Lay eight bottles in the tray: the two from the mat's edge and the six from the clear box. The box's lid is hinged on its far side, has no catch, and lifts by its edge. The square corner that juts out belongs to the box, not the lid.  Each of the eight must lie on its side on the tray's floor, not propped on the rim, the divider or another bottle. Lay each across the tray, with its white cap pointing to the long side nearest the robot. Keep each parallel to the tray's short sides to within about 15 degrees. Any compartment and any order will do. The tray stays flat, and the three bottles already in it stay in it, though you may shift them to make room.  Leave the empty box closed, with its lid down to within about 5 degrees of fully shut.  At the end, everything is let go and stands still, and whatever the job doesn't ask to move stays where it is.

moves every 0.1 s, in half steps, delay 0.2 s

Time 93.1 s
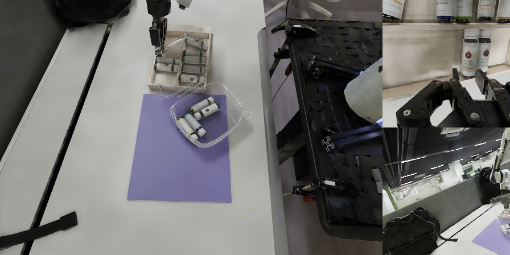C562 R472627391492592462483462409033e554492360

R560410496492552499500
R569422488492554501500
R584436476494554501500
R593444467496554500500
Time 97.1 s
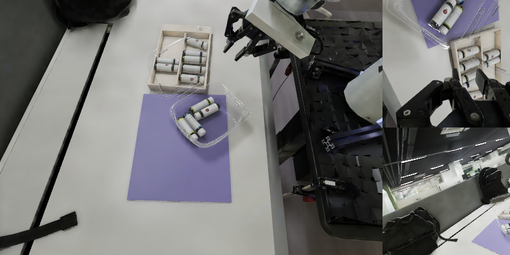C562 R524602357457590510415456529033e596455334

hold
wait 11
R499498490484500499500
R496498480470498499500
R491498467454498498500e552488477
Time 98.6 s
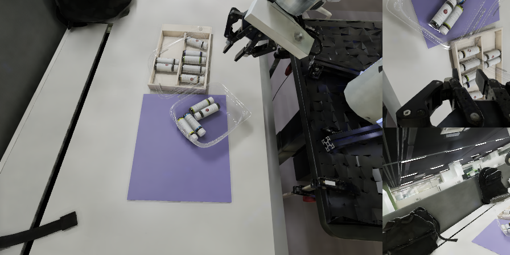C562 R524602357458590510415457529033e596455334

R483498443438496498500e559486483
R478500416440502483500e552488481
R482504395445508467500e546490480
R489508381453514450500e540492480
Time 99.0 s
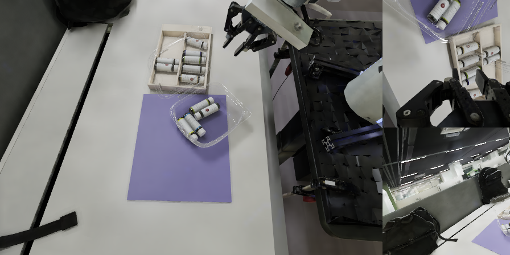C562 R522602361455589504416456531033e598455333

R492512368462522437500e533494483
R495516360471530428500e519496484
R497522354481538421500e503500488
R498532344491550425500
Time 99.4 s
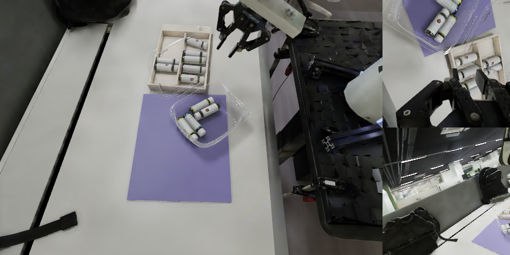C562 R518601356461592492414466537033e601454331

R510534365498548430500
R512542364506560435500e471506493
R512552370513570441500e453512496
R510558375519578446500e438516502
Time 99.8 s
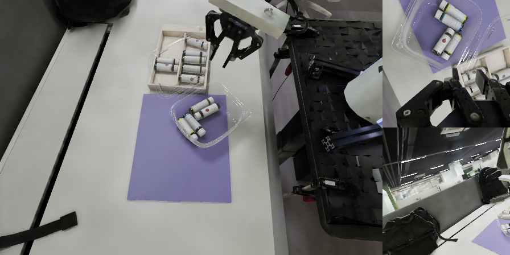C562 R515601345476596488413484546033e601454330

R510558395520570454500e436516504
R503566407525572466500e423520509
R497570422530572477500e413524512
R492562438527560485500e419524512
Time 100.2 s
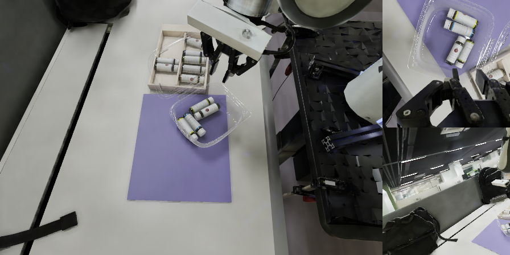C562 R515603336487599494420493559033e599454330

R489564451530556497500e419524489
R485558463529548507500e431528424
R489552473527538510500e443528401
R486546481529532513500e453532366
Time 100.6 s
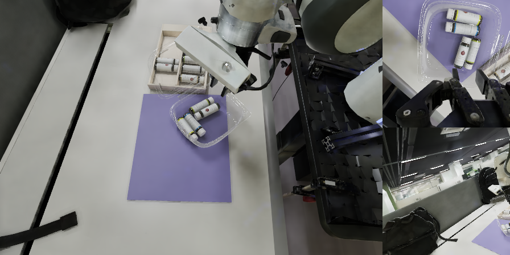C562 R515608331492600505432491573033e594456329

R483542492532530519500e463538337
R478538498536528523500e471546314
R472534507538526525500e481554295
R467528513541526528500e492564282
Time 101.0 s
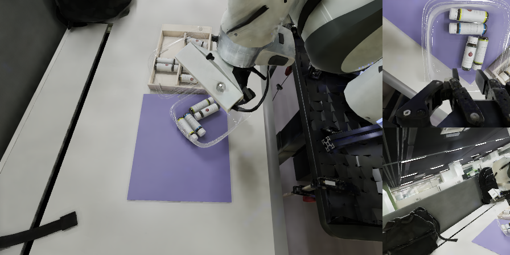C562 R517613328493599510439488578033e590458323

R463518515539522529500e503564293
R459506518535516527500e510556326
R461500518528510522500e510546371
R470498519519506514500
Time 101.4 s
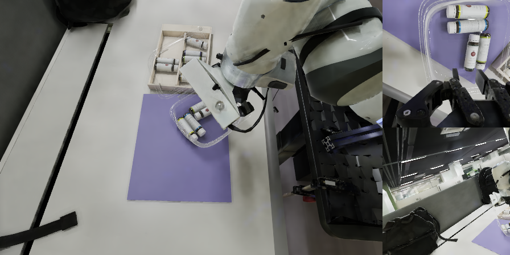C562 R517617327488597521447476581033e588462308

R476496518513504511500
R477494516507504507500
R481494508505504506500
R484496501505504506500
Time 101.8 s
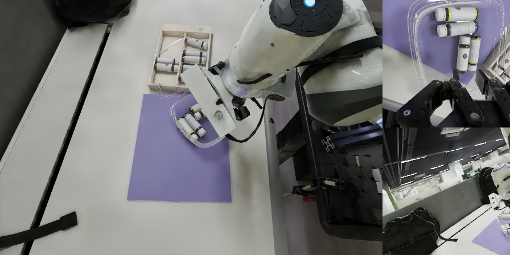C562 R515618329485595528449468580033e589465297

R486498499505502506500
R492500499
R496502500
hold
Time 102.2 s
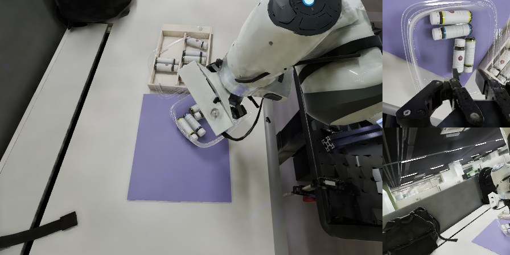C562 R513617329483594529451466580033e589466296

hold
hold
hold
hold
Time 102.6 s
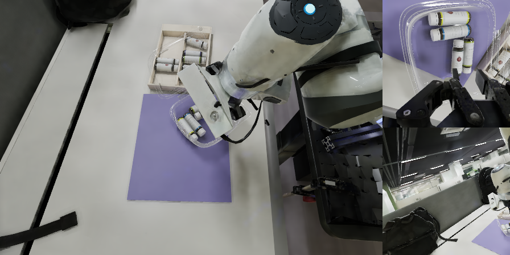C562 R513617330482594531451465580033e588467294

hold
R501522506496502498500
R501546514496504498500
R500564520496504498500
R496568524
R494564523
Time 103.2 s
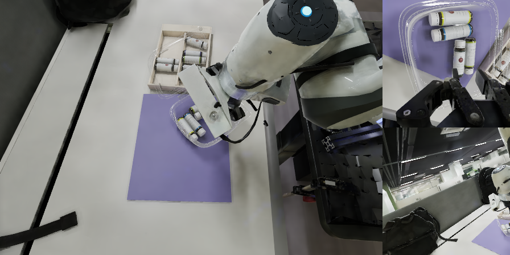C562 R513621330483594529453466582033e584469295

R493550515
R493544509
R494538505e464534485
R494536503e469532487
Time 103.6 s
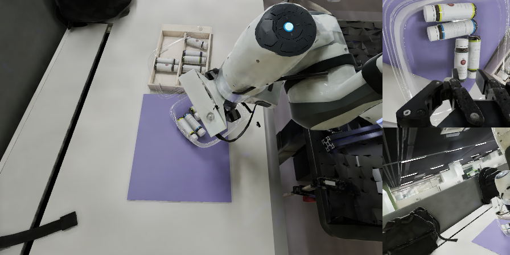C562 R513628334483594529454466582033e576473295

R496534502
R496528502
R497526506
R495524507
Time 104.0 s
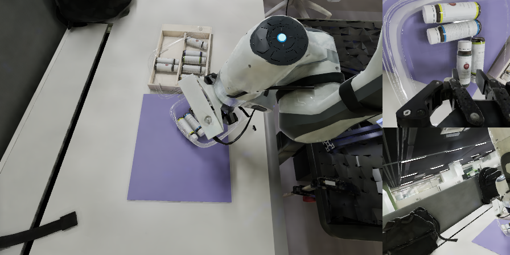C562 R512632334483594530455466583033e572477293

R497524506
R496520504
R498516502
R500512500
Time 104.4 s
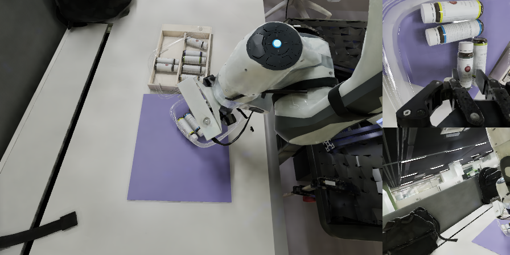C562 R512634335483594530455466583033e570479293

R500510498
R500508498
R500506498
hold
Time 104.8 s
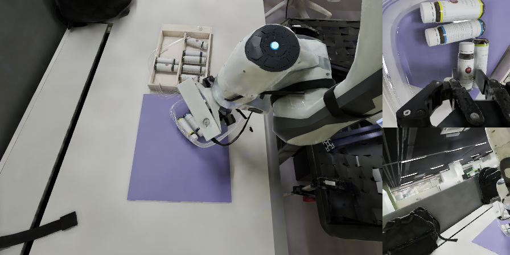C562 R512635335483594529454466582033e569480293

hold
hold
hold
R500502500500502498467
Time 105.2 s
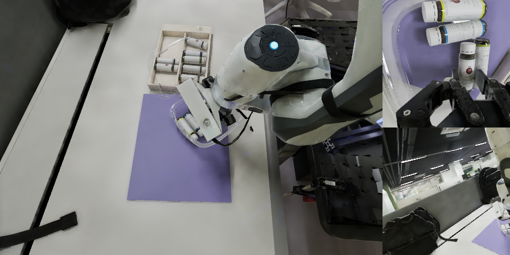C562 R512635335483594529453466582033e569480294

R500502500500502498467
R502502500500502498472
R504502500500500498479
R504502500500500498479
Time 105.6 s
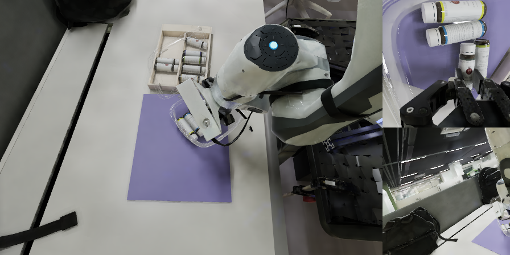C562 R511635335483594529453466582022e569479294

R504502500500500498479
R504502500
R504502500
R504502500
R504502500
R512478495
R519454492
R521420492496490496490
R519390490492478497490
R524376496486464495490
R532376501481454492490e615382612
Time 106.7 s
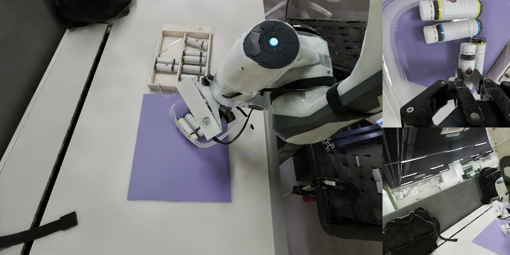C562 R511630336483594531449465579022e574475294

R545390514479448488490e611390638
R554406521477446486490
R563428528476446484490
R567446532476446484490
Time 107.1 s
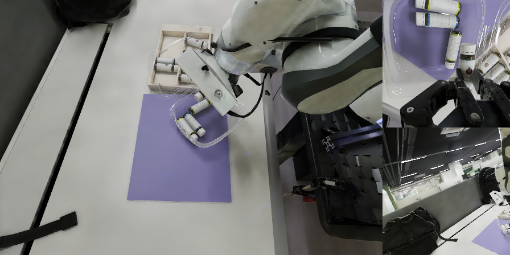C562 R511612342481595525432469566022e587464304

R560468521479454486490e572456606
R561472531480450484490e567468574
R561472547482446484490e563478546
R550476542485454487490e551484527
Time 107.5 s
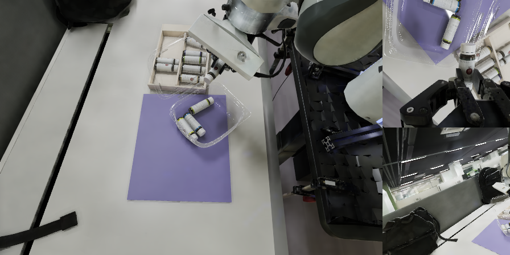C562 R517604349482597516419476554022e598456315

R545468552487450487490e549490510
R542462560491450489490
R529464552495460492490
R525458556497460492490
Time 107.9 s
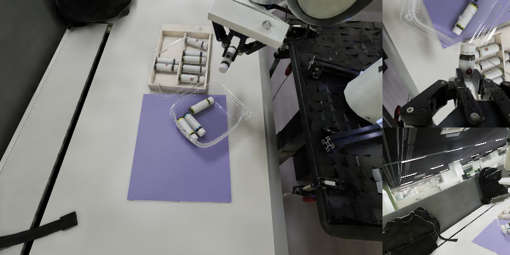C562 R525600358488599504406488532022e604454319

R526456560499458492490
R521462548499466494490
R517464557501462492490
R518466563503456488490
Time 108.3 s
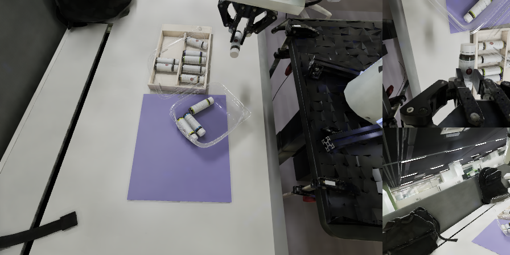C562 R528596365491600500402491516022e607454319

R510470569503450486490
R503474576503448484490
R489486573505446491490e474498543
R478498566506446497490e471498553
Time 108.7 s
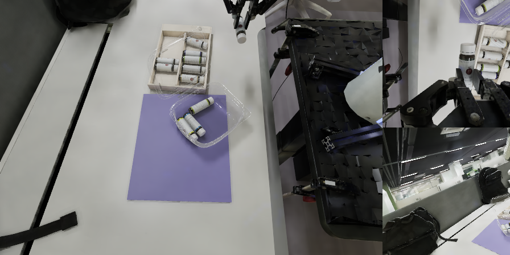C562 R530591374497600500400497492022e608454320

R463512556505446506490
R452520549505446512490
R436530544506446518490
R427536541506446522490
